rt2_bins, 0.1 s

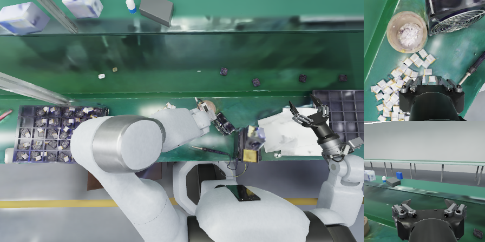R 420 -318 251, 93 27 -25, 28 -96 0, 90. L 335 118 40, 0 0 -100, -91 -41 0, 34. Camera 280 170 931, 11 -1 -99, -6 -100 0

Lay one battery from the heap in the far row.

0 128 128 128 128 128 128 0 128 128 128 128 128 128 163
